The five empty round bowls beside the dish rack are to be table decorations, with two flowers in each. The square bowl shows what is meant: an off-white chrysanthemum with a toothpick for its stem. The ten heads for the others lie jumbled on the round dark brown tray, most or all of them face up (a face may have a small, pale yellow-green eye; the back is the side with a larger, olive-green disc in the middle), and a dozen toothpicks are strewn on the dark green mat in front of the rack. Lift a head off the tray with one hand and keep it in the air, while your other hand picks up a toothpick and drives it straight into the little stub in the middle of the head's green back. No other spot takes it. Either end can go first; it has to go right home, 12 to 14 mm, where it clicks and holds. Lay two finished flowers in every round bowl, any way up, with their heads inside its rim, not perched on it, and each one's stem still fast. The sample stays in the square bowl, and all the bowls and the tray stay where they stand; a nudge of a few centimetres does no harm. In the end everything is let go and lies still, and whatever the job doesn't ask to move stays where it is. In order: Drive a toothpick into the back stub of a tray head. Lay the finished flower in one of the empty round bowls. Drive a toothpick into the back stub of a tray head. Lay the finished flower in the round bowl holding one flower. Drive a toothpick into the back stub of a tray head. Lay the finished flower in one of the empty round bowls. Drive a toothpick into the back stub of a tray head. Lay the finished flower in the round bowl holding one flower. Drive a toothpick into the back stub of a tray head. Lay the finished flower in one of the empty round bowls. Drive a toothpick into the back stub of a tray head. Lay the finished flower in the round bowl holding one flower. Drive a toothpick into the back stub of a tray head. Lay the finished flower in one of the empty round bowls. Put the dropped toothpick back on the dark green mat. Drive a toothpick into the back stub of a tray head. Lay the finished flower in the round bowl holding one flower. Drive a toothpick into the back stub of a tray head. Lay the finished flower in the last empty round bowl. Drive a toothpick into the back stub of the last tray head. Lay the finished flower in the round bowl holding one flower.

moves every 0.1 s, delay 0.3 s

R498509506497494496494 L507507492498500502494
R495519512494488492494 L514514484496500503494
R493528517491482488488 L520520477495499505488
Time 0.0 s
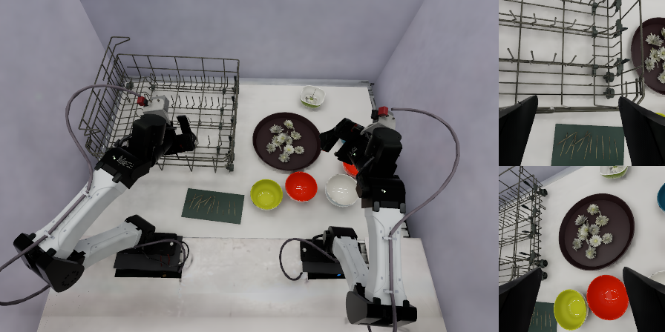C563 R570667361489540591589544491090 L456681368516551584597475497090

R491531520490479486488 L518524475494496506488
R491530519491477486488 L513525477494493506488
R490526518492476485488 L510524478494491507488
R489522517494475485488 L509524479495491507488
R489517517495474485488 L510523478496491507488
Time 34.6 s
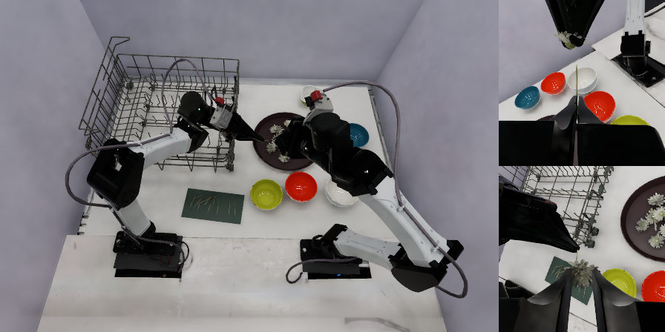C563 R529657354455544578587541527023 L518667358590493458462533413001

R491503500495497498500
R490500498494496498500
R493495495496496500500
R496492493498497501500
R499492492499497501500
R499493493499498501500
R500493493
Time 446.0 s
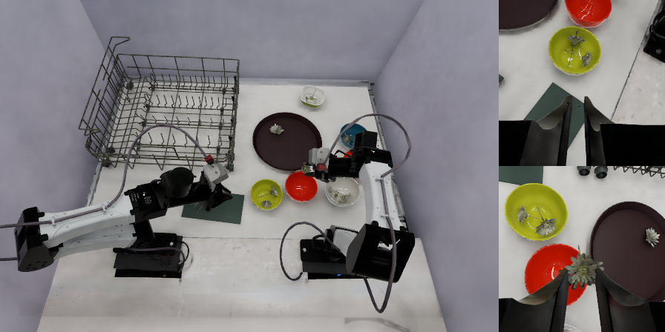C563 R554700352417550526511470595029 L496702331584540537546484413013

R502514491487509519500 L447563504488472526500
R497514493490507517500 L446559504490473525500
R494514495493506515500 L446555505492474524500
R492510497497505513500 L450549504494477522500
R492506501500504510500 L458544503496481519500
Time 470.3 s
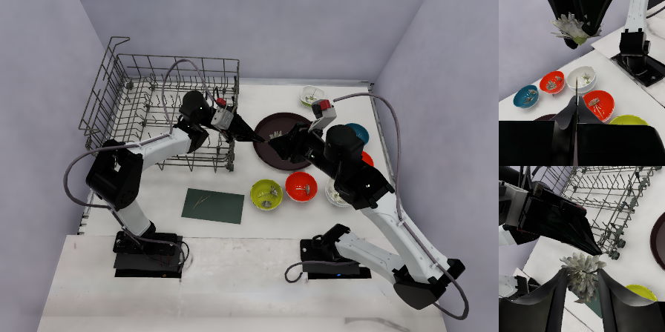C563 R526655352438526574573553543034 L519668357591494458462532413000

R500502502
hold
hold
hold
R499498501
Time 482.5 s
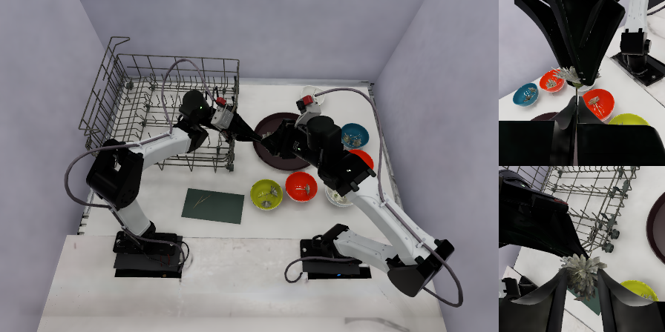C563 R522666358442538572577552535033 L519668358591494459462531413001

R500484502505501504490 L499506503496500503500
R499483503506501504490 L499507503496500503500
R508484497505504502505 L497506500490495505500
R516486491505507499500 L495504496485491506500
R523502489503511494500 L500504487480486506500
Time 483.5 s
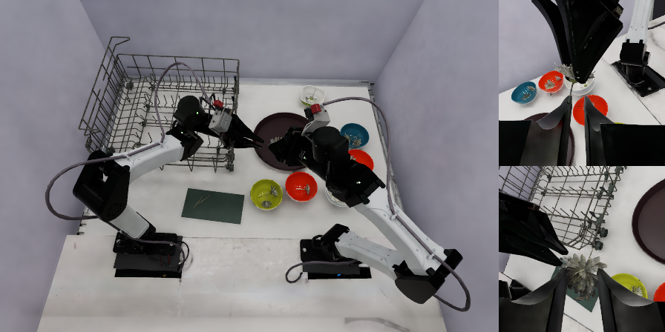C563 R528667354450539578583546530033 L518664352594491468470523407013

R529535501498521488500 L498530497482482511500
R524531500499517490500 L497529495484485510500
R526535499498519488500 L494529492485485510500
R528536499499521487500 L491530493486484511500
R524531499499518489500 L492531494487486510500
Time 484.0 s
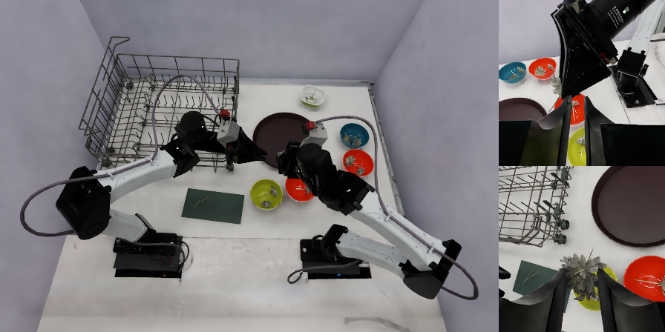C563 R535681353471548583593533514033 L520667346599495484484506401013

R527536498498519487500 L488535492488485512500
R530539499498521486500 L485538493488484513500
R526533498498518488500 L487536495490486512500
R528537497498518487500 L484539493489486512500
R530537497500519487500 L482542494489484513500
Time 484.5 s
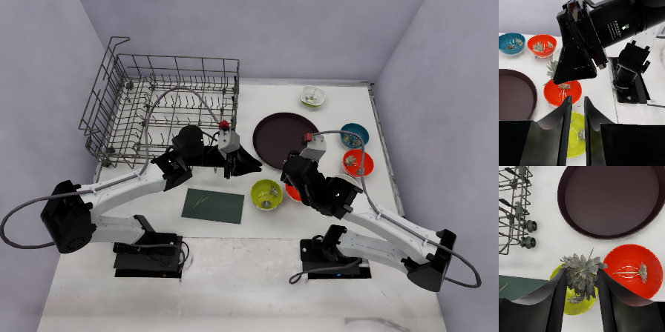C563 R542692351494551586598521495033 L517675340600505501502491400013

R527530497500516489500 L484540494490487512500
R524534498500514489500 L490528497493491508500
R521531500501512492500 L496517503496494505500
R519532501502510493500 L499514503497496503500
R515528502502508495500 L499513500497498502500
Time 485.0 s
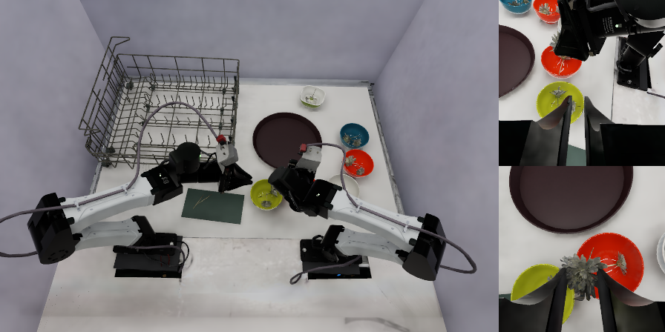C563 R548706351515554583597506478033 L511685336597519515518483403013

R510521504503506497500 L500510499
R507516505503505498500 L501509499
R507514505503505498500 L502504500
R508512505503505498500 L502501500
R509511504503504497500 L502500500
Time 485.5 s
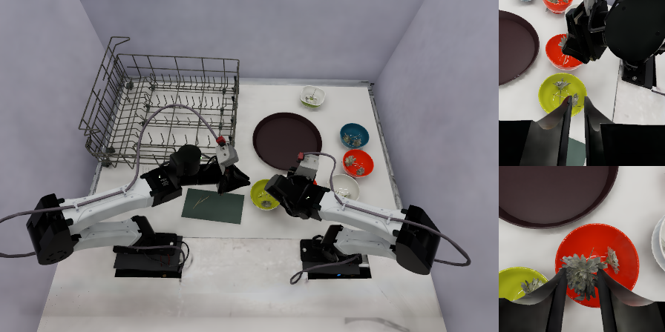C563 R551718350523554581596500472033 L510688337596523519523481405013

R510510503502504497500 L502498500
R510510503502504497500 L501497500
R510510503501504496500 L501498501
R510508502501503496500
R510505501501503496500
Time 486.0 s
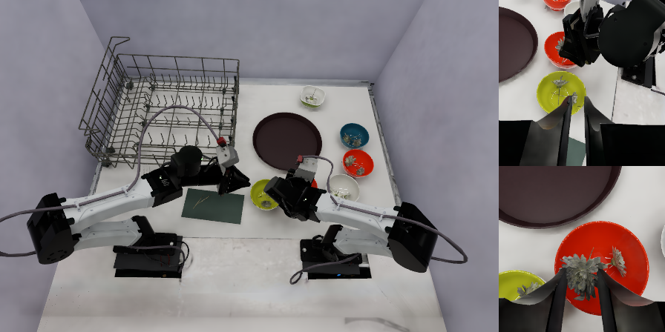C563 R551722351523553582596502471033 L510689336596523519523480405013

R510503501501503496500
R510502500501503495500
R510502500500503495500
R511502500500503495500
R510502499500502495500
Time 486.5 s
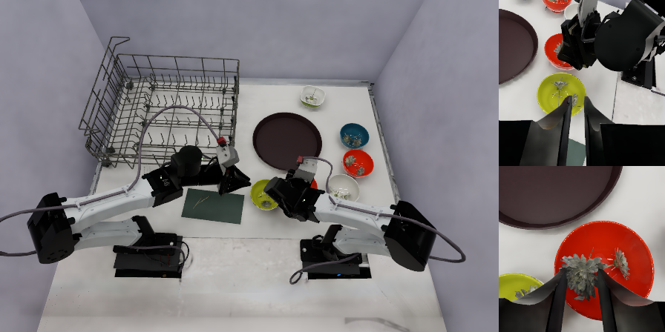C563 R551724352523552582595504471033 L510689336596522519523481405013

R509502499500502496500
R506502498500501497500
R504501498
R502501499
hold
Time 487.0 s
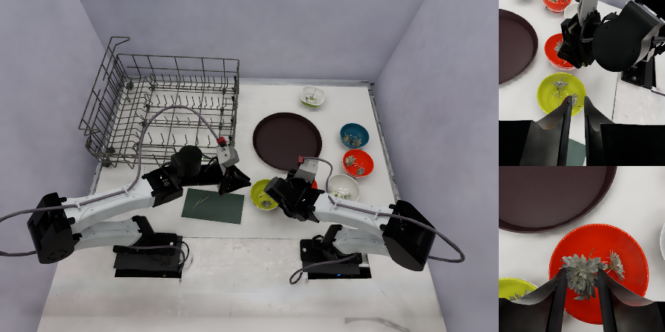C563 R553724352526551582595501469033 L510689336596522519523481405013

hold
hold
hold
R499500500500500500517
R499500500500500500517
R499500500500500500513
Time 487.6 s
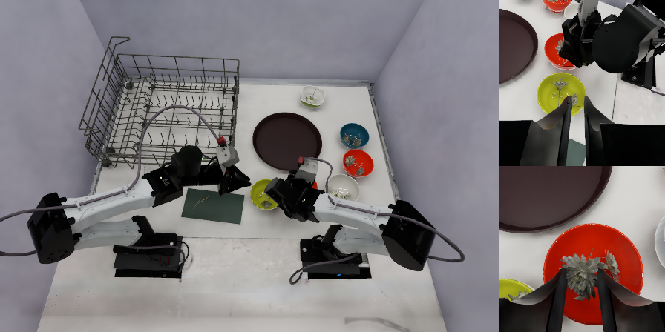C563 R554724352528551582595499468033 L510689336596522519523481405013

hold
hold
hold
hold
R499483498
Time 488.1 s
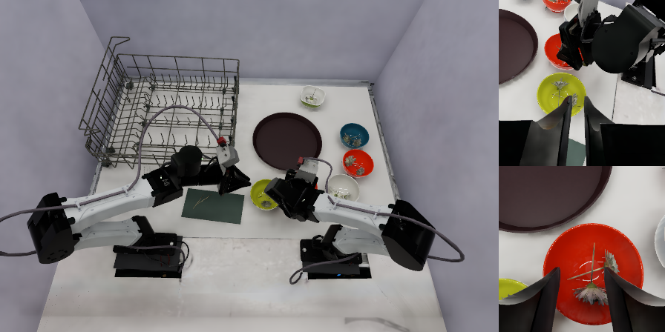C563 R554724352528551582595499468049 L510689336596522519523481405013

R498466496
R496450496
R494439497502500503500
R499440496
R504445494
R505462494
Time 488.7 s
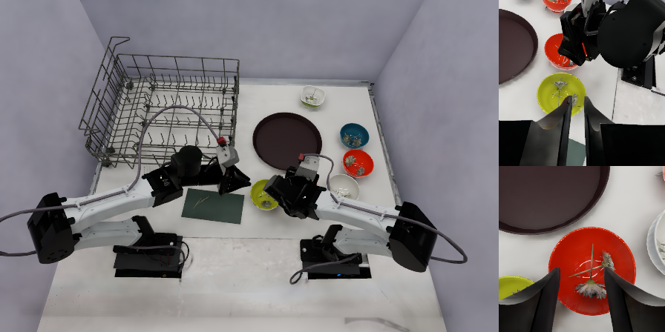C563 R553716351528551581595499468049 L510689336596522519523481405013

R505478495
R505492496
R502495497
R500494499
R499493500
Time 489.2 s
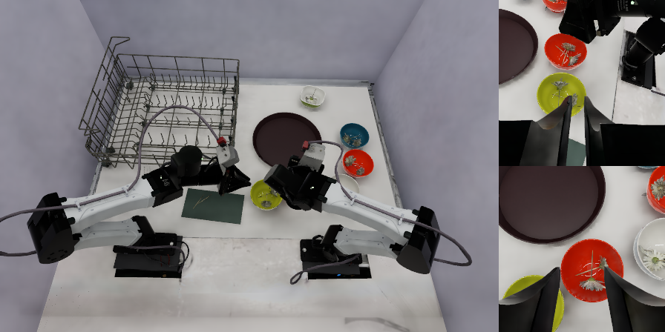C563 R553701350529551581594499467049 L510689336596522519523481405013

R498493500
R497494500
R497496501
R498498501
hold
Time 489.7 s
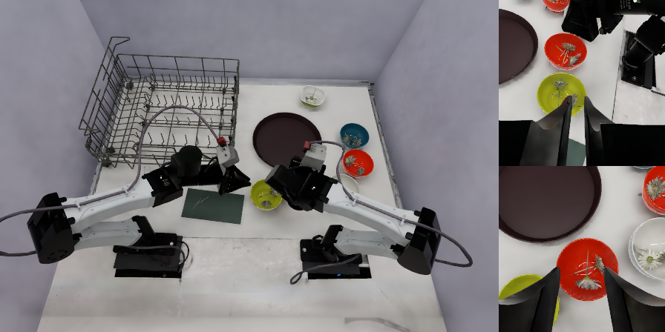C563 R554701350529551581594499467049 L510689336596522519523481405013

hold
hold
hold
hold
hold
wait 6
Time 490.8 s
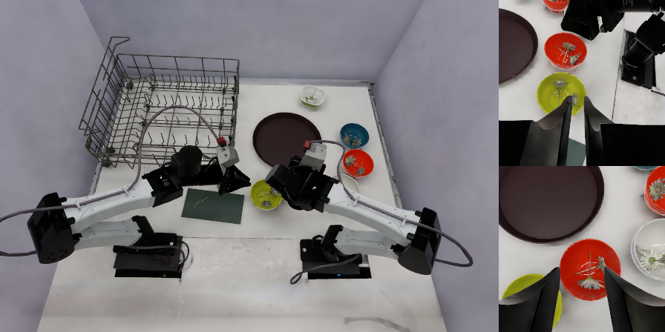C563 R553700350528551582595500468049 L510689336596522519523481405013

done
